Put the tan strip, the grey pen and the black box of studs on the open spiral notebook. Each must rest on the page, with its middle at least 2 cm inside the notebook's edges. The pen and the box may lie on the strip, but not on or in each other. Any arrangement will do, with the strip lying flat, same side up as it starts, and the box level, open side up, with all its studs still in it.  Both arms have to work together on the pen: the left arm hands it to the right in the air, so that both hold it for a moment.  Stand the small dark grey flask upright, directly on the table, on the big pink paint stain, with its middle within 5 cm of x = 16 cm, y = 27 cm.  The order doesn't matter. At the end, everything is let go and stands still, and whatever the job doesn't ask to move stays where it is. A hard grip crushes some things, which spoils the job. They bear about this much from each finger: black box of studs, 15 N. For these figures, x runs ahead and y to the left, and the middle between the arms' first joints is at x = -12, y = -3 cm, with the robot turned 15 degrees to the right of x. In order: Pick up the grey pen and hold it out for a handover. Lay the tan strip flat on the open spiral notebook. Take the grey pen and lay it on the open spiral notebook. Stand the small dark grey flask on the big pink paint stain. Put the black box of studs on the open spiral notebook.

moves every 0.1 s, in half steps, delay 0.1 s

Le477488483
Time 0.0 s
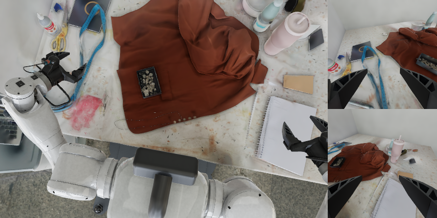C580 R608696275482557580597500522089e580666156 L415729340544558569584501446090e420718230

Le455476468
L497506496e446466461
L499508494e445462463
L499508494e447458465
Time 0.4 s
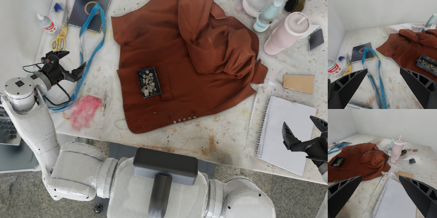C580 R608696275482557580597500522089e580666156 L415727341544557570584500446090e413714225

L499510492e447454469
L497510494e441446470
L497512494e437438470
L499508496e436432472
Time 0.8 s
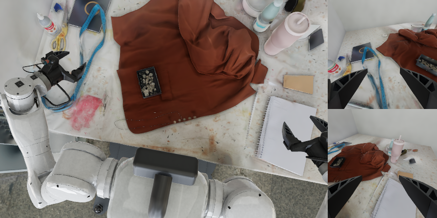C580 R608696275482557580597500522089e580666156 L415728340544557569584501446090e404707220

L499508496e436426476
L502506498e437422482
L502506500e440418488
L502504500e442416492
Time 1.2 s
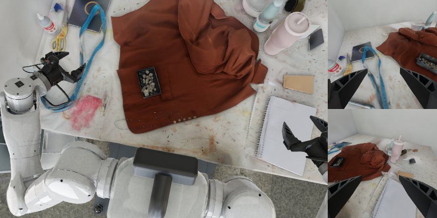C580 R608696275482557580597500522089e580666156 L414728340544558569584502445090e395696216

L502504500e445412497
Le448410503
L502502502e453414508
L502502502
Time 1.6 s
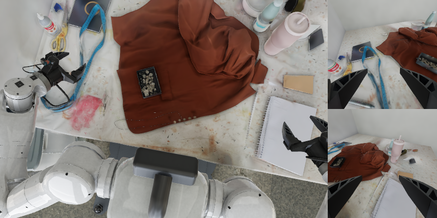C580 R608696275482557580597500522089e580666156 L414728340544558568584502445090e387685215

L505502503
L505498505
L503498504
hold
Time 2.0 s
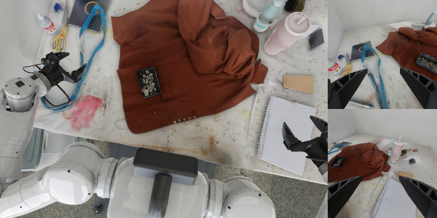C580 R608696275482557580597500522089e580666156 L415729340544559568584501446090e384680216

hold
hold
hold
hold
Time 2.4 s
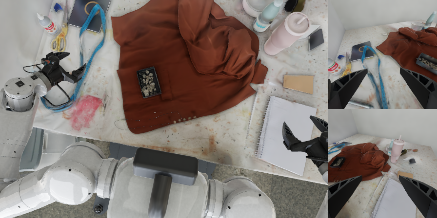C580 R608696275482557580597500522089e580666156 L415729340544558568584501446090e384678216

hold
hold
R507512509498510502500 L494508499498488500495
R517522520497520505500 L488516498496478499495
R523538535493532507500 L485528494494464497489
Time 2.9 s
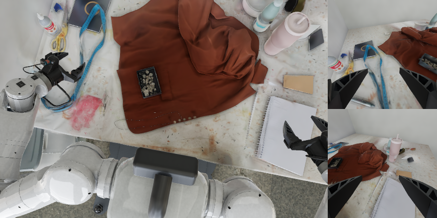C580 R610698276486557581599501516089e581668156 L413730340539559570587501451087e385679215

R531550546491542509500 L477532495492454497492
R532560556489550512500 L477536493491448495487
R537568562487556512500 L473536496491444495490
R537570568489556512500e568538569 L479538495491442495485
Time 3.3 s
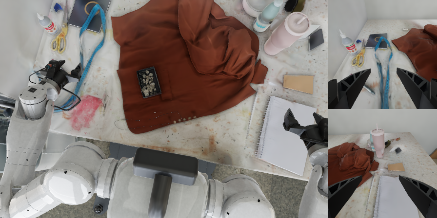C580 R619709284511563577598507481089e586676163 L406738339513565575599498485072e392688210

R540574569488560514500e586508583 L479536497493442495490
R549588566482568515500e601498607 L482534498493444493486e564576524
R552594568480572517500e609486634 L480534501493444493490e560568538
R554598567478574517500e614452658 L478536501491444495485
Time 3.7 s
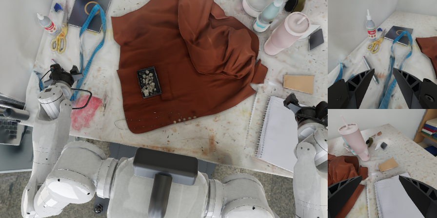C580 R628721297533569564581514443089e600680178 L398747336481570569596498529053e405704212

R543588565480562513500e608394673 L480540503493442495490
R533546534486532502500 L497520506497468494495e534532540
R538528509486522500500 L501518508497472494492e517520538
R525532523493528505500 L488510502496480501492
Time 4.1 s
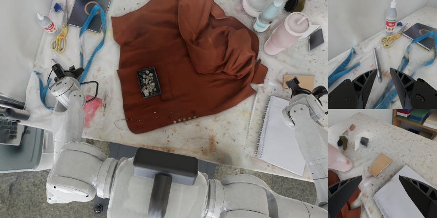C580 R634736307545579541553514416089e617664208 L393753335461574555580498559039e416715221

R560538540485544496500 L497520505497476496495
R558560559480552501500e464468697 L488520500496472499500
R548572570485558508500 L499518504497476496500
R541562565489552508500 L501506506500488498500
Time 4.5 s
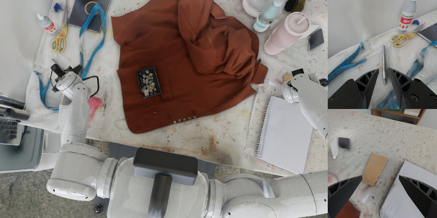C580 R644747315551585516520507402089e615643240 L390757334452576544568501573033e421718227

R540552555491546505500 L505502505
R530538540495534505500 L505500503
R518530528497524505500 L505500503
R510514513498512502500 L504500501
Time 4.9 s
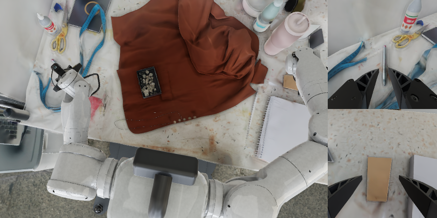C580 R651756324549587496491500400089e607657260 L390758335451576542565500576033e422719229

R501506506
hold
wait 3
R500514500 L497512505
R502526502 L493526509500504500500
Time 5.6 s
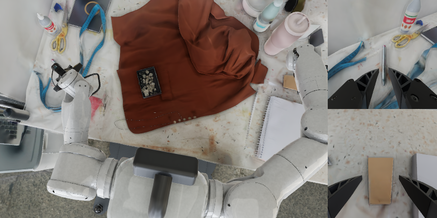C580 R651758325548587494487500401089e604661263 L390758335451576542566500575033e422719229

R502532502 L491532511
R502530502 L487530510500504500500
R502526500e494536497 L489526508
R502524500e495536495 L488522504
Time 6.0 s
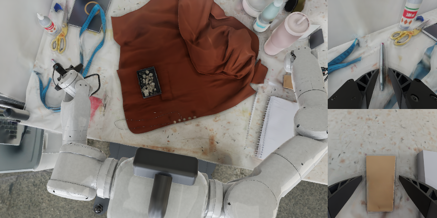C580 R652764325548587494488500401089e602666264 L389764337453577544568499574033e421719230

R500514500 L494512503498500502467
L496504501500500500467
L496498503500500500481
L496498501500500500492
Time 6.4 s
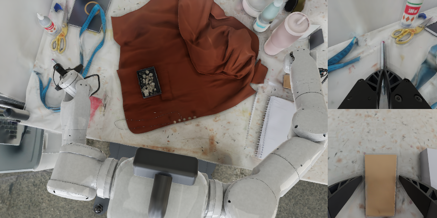C580 R653766325548588494487500401089e602670263 L389766338453577544568500573008e420719230

L496498501500500500492
L496498501500500500492
R498502500500500500460
R498502500500500500460
R500502498500500500460
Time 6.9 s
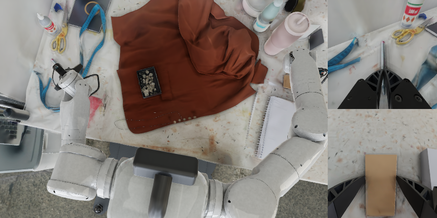C580 R653766325548587494487500401073e602670263 L388766338453577544568500573008e420718230

R500500498500500500460
R500500498500500500460
R500500500500500500460
hold
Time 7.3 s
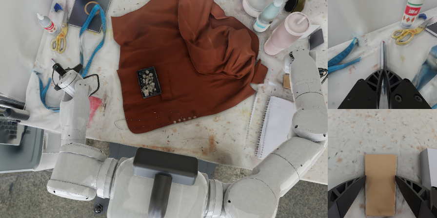C580 R652766325548587494487500401070e602669263 L388766338453577543568500573008e420718230

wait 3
R500478500 L500478500
R500456500 L500454500
R502428498 L506430503502502502492
R501414492502502500490 L513418504502506500492
R493434465502508500490e542478440 L538434501504522499492
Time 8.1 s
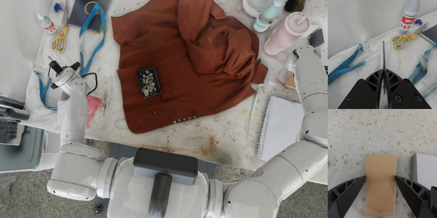C580 R652756324548587493487499401070e606664259 L389756337453577543569502572008e419718230

R486460439502514500490e544492425 L560452498504536499492
R471488407503518504490 L583482485498550500492e430454445
R468498387500520500490 L593492483500558500492e405432442
R471506389500520500490 L596500477497564505492
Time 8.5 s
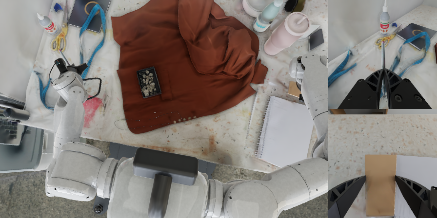C580 R648750309547587488475500403070e614660245 L403747337470576557587498549008e412713224

R473512403500518500490 L597500475497564505492
R483526438500510500490 L600500476498562502492e410408488
R491540467 L598500477498562502492e407400511
R496540488 L597502475497566505492
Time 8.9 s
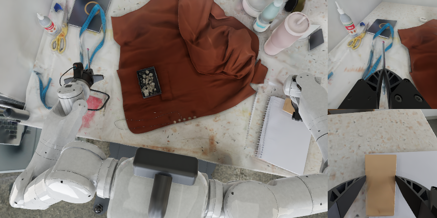C580 R644754292546587483466500406070e618660233 L424746334498576565600498505008e395698219

R499538496 L598502477499564504492
R502520502 L598498479498562502492
R502506500 L600498478498564502492e452424577
L599496483500564502492e458422593
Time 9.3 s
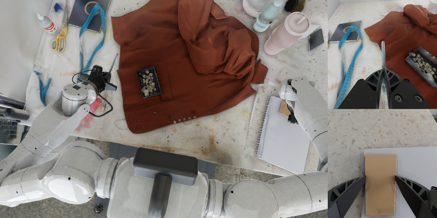C580 R643760291546587483466499406070e618661234 L446745330527576559591499460008e383682228

L596500481499564504492
R503498504 L597496485501564504492
R503498504 L598490491505564503492
L597484499506562501492
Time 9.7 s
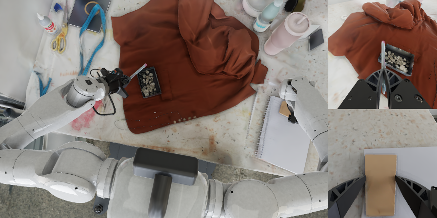C580 R643760291546587483466499406070e618662234 L467747324550578538563498422008e379672247

L605478502506562497492
L611474503503562495492
L611476501503562495492
Re501510494 L611478501505562495492
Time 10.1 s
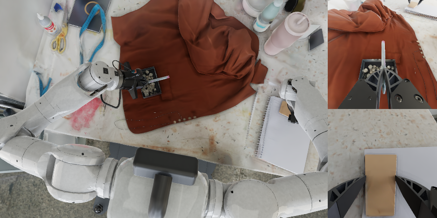C580 R643760291546587483466500406070e618662234 L486746320561578512521498402008e387683261

Re501510494 L611480497503562495492
L596482497504552497492
R501500496 L585482499504544497492
L564488497502536498492
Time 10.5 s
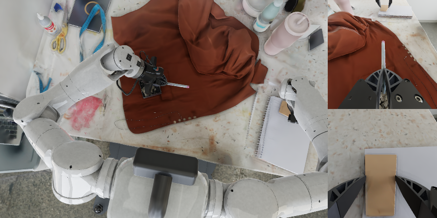C580 R643760291546587483466500406070e618663234 L503744318562577489484499401008e400691277

L550490499502528498492
L528494500502514500492
L512496500
hold
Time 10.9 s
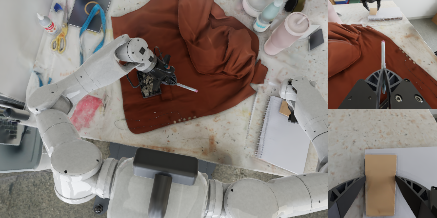C580 R643760291546587483466500406070e618663234 L513742318560577478465500406008e410691286

hold
hold
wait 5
R500500500500502500514
R500500500500502500514
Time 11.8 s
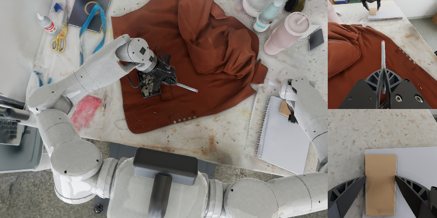C580 R643760291546587483466500406070e618663233 L513742318560577478465500406008e410691286

R500500500500502500511
hold
hold
hold
